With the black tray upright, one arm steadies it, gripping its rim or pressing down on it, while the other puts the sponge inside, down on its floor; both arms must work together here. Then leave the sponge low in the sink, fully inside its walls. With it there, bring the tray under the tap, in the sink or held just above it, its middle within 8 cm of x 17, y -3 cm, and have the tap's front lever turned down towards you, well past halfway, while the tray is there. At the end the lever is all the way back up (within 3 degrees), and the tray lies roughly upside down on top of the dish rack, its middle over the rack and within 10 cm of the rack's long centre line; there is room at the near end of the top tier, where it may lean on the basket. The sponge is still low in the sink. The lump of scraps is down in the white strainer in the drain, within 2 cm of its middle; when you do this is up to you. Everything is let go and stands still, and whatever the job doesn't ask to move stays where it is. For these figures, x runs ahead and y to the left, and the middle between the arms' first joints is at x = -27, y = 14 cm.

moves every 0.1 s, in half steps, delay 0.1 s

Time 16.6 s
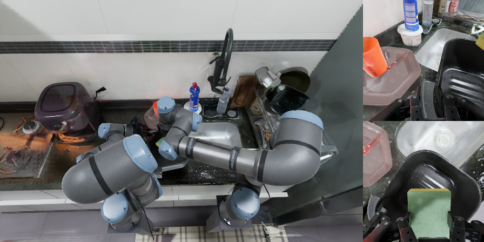C556 R490728374500600500573500431063 L468745399569564535549495413033

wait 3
R500514500 L500502500
R497528501 L500504500
R497574501 L500504500
R495614502
R496658500
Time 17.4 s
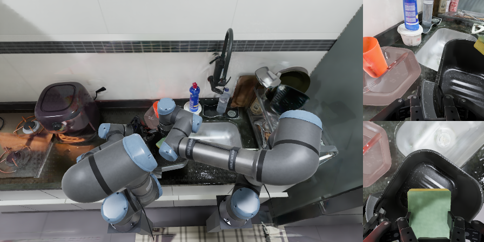C556 R490733374500600500573500431063 L468745399568564535549495413032

R497686501
R498688499
R501682498
R501646498
R503612499
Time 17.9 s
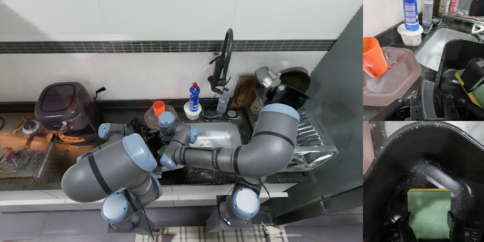C556 R489760375500600500573500431063 L468745399568564535549495413032

R503580499
R503556499
R503536499
R500522500
R500514500500500500521
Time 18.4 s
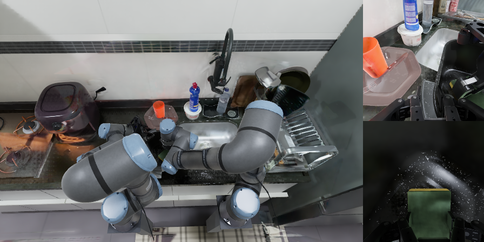C556 R489769374500600500573500431063 L468745399568564535549495413032

R500508500500500500521
R500506500500500500521
R500504500500500500521
R500504500500500500511
hold
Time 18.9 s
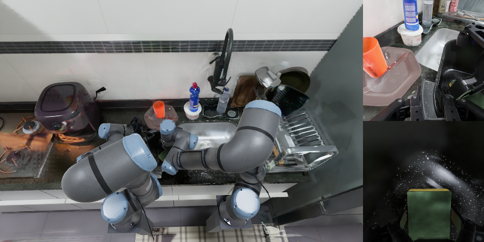C556 R489770374500600500573500431084 L468745399568564535549495413032

hold
hold
hold
hold
R500498500500500500469
R500496500500500500469
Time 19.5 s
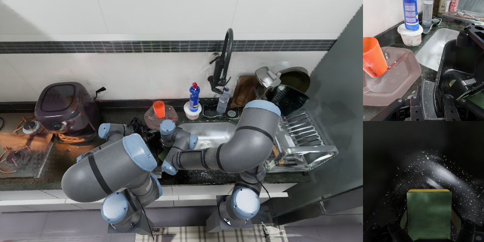C556 R489770374500600500573500431084 L468745399568564535549495413032

R500496500500500500469
R500494500
R500478500500500500483
R500460500500500500490
R497412501499500502490
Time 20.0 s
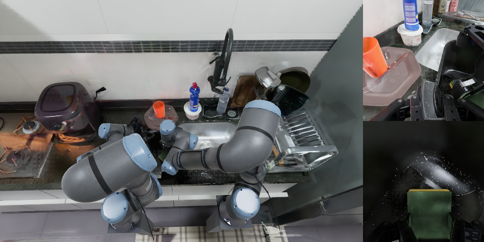C556 R490770374500600500573500431063 L468746399568564535549495413033

R497370501499500502490
R499330502
R501300503
R526306511
R549320518
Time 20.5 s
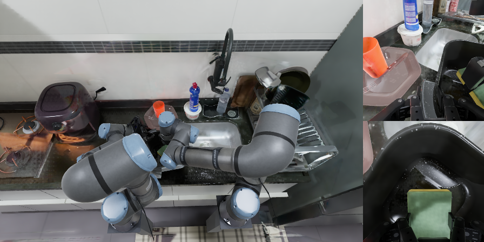C556 R490748374500600499573499431063 L468746399568564535549495413033

R598364532502496501490
R638406545502494501490
R672448558502482501490
R695480567502472501490
R705518567500460500490
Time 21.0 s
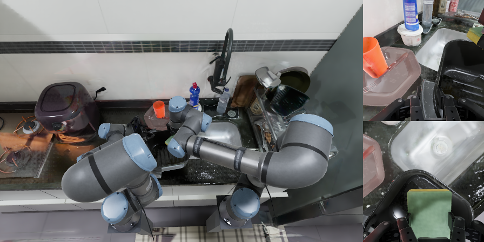C556 R510732382500600500577500436063 L468746399568564535549495413033

R709544569500452500490
R701574567500448500490
R695596565500444500490
R684618561501442503490
R677638558500442500490
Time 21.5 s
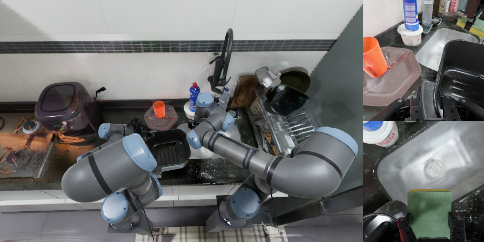C556 R538741391500600500590500456063 L468746399568564535549495413033

R668652553500446500490
R660660550500448500490
R651672547500460500490
R642680543500470500490
R625692537500482500490
